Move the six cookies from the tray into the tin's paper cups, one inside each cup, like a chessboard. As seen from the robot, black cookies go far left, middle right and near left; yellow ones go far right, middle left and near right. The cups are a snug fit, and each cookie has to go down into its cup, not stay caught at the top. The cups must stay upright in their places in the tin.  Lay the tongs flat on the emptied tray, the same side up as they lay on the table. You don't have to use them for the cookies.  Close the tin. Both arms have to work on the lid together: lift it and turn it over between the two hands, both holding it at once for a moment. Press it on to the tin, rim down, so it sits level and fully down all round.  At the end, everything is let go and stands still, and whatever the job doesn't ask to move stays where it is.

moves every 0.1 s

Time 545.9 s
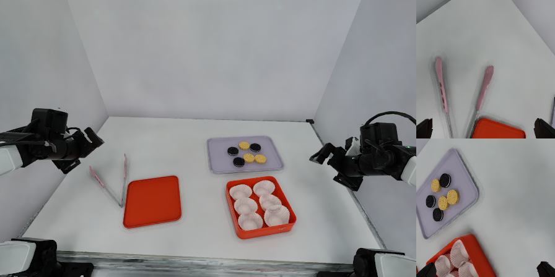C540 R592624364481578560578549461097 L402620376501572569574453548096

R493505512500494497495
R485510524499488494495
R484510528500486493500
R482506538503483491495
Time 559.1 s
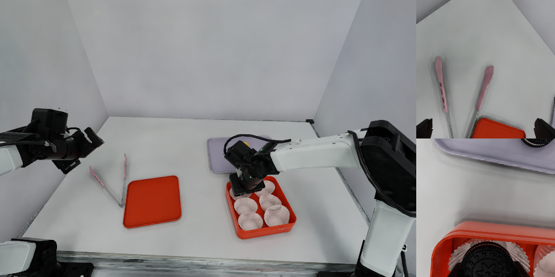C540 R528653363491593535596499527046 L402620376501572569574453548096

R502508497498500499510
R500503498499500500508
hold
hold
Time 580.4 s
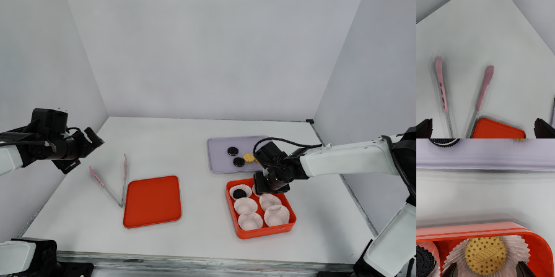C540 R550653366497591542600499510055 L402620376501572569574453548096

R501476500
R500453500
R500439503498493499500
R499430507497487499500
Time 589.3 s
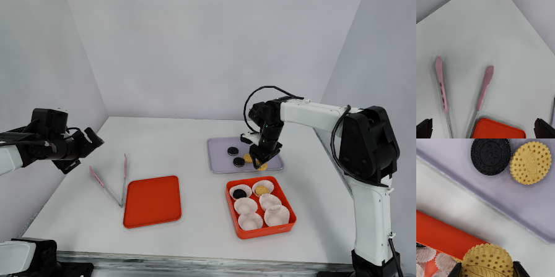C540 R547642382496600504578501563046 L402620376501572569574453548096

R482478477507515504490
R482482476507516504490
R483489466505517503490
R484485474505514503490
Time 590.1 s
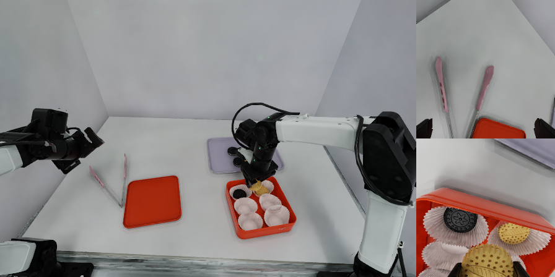C540 R538643361499600506589498545046 L402620376501572569574453548096

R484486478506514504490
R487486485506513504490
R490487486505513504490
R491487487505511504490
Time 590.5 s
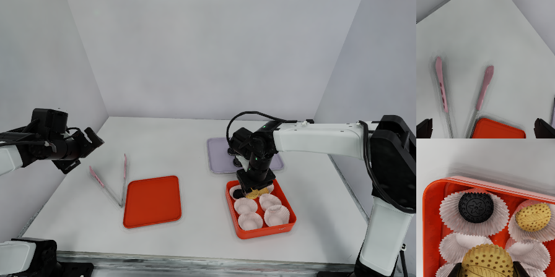C540 R535644354500600508593497537046 L402620376501572569574453548096

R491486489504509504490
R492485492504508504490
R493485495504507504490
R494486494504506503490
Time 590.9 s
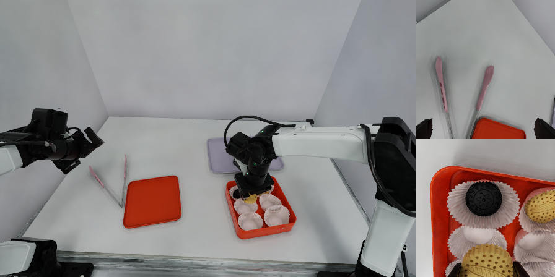C540 R533644351500600508595498532046 L402620376501572569574453548096

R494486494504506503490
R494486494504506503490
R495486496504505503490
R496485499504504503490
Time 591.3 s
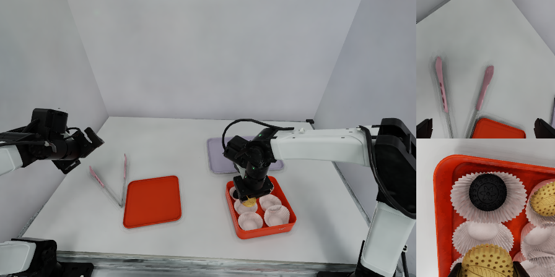C540 R532645348501600508596497529046 L402620376501572569574453548096

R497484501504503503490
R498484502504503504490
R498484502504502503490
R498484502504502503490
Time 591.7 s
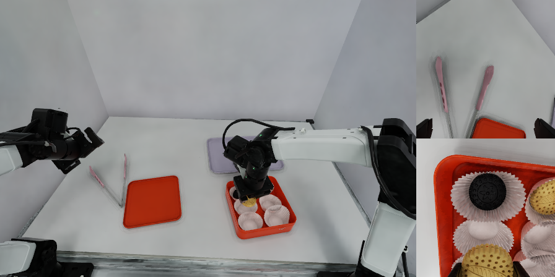C540 R532644348500600509596498527046 L402620376501572569574453548096

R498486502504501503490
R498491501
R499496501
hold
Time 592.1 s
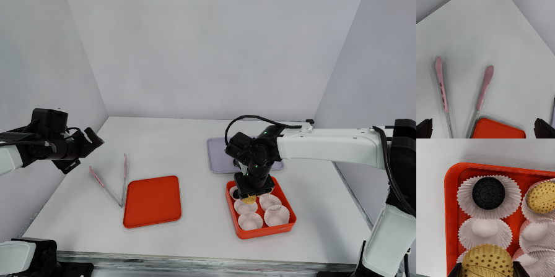C540 R532641349497599513596499526046 L402620376501572569574453548096

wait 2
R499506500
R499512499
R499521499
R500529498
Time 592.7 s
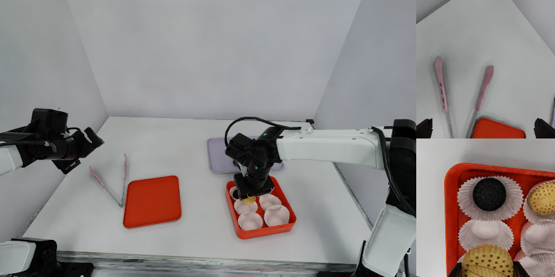C540 R532643348497599513596499527046 L402620376501572569574453548096

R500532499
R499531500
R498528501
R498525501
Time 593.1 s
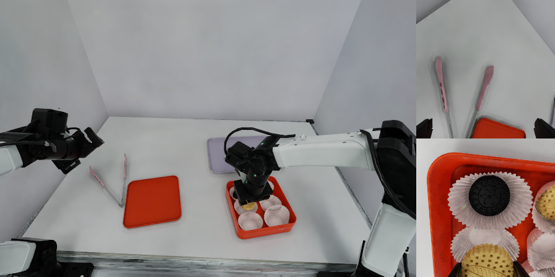C540 R532648348497599513596499527046 L402620376501572569574453548096

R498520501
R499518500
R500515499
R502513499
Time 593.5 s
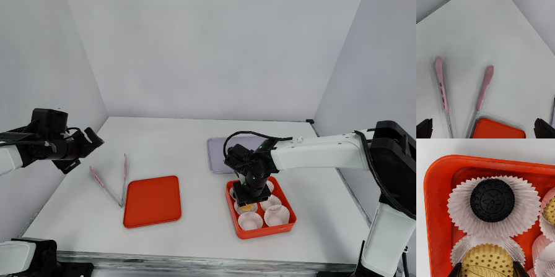C540 R531651349496599514596500527046 L402620376501572569574453548096

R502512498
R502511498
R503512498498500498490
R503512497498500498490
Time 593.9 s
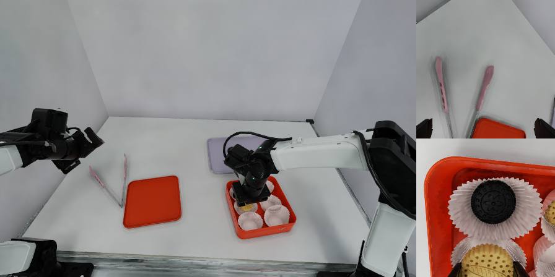C540 R531652349496599514596500527046 L402620376501572569574453548096

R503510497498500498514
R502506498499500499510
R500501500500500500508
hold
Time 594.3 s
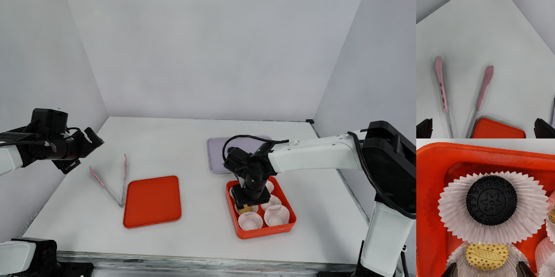C540 R532654348498599513596499527056 L402620376501572569574453548096

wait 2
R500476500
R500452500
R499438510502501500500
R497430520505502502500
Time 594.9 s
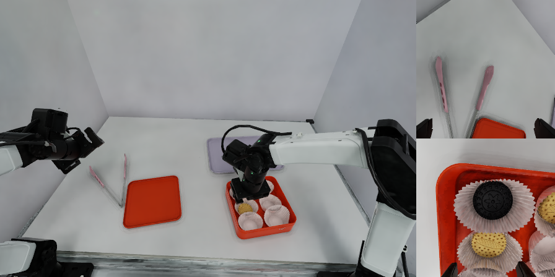C540 R530645350497599514596500526055 L402620376501572569574453548096

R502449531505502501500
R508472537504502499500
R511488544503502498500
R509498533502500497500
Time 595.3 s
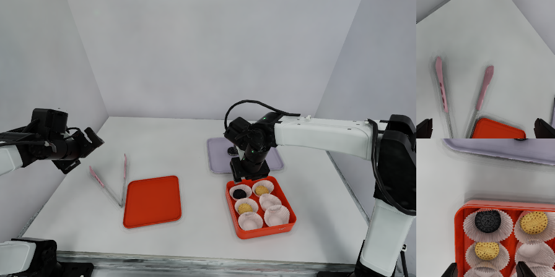C540 R529636361495598519598501522055 L402620376501572569574453548096

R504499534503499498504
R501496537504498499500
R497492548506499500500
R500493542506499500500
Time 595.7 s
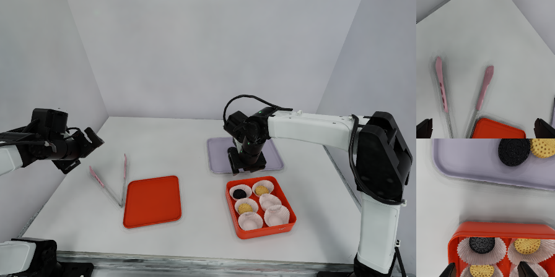C540 R529637372496598521598500520058 L402620376501572569574453548096

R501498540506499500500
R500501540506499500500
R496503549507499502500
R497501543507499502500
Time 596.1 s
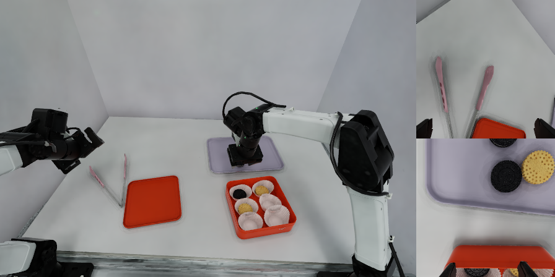C540 R529640382497597524598498519058 L402620376501572569574453548096

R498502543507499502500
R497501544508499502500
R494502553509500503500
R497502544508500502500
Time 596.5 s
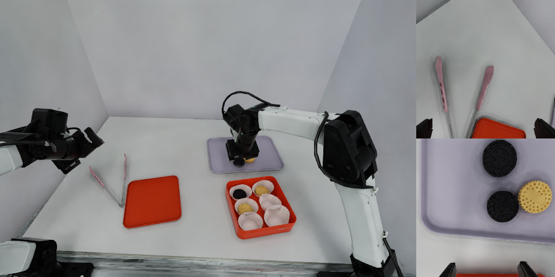C540 R529644393496596528598499518058 L402620376501572569574453548096

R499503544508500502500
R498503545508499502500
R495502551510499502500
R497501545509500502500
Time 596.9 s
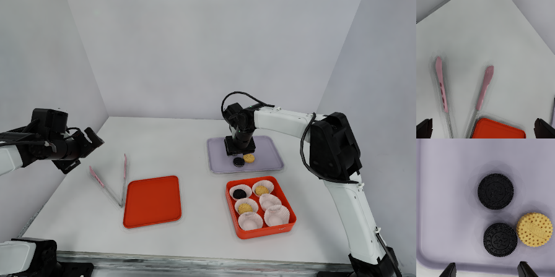C540 R528648402495595531599499517058 L402620376501572569574453548096

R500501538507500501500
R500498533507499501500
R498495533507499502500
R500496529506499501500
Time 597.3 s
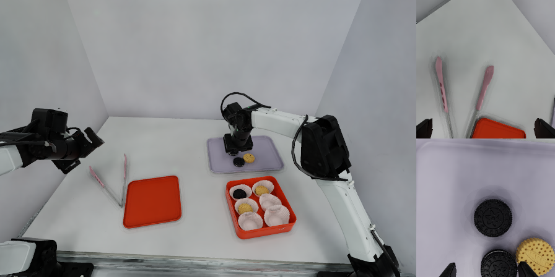C540 R527651411495593535599499516058 L402620376501572569574453548096

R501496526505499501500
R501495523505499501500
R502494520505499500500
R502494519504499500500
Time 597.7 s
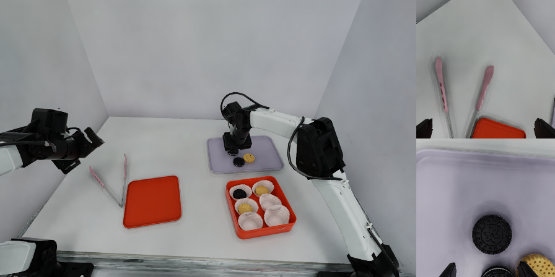C540 R527652416495593537599500516058 L402620376501572569574453548096

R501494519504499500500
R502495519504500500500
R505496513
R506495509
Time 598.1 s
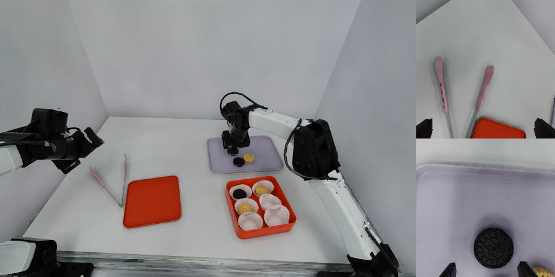C540 R526653419494592539599500515058 L402620376501572569574453548096

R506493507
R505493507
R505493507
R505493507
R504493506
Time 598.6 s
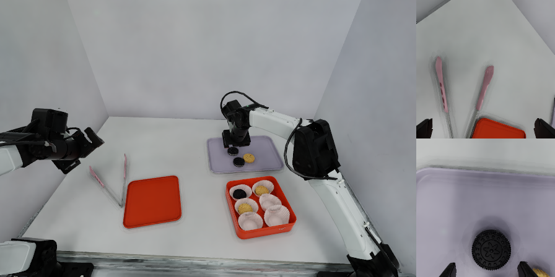C540 R527652420494591540599500515058 L402620376501572569574453548096

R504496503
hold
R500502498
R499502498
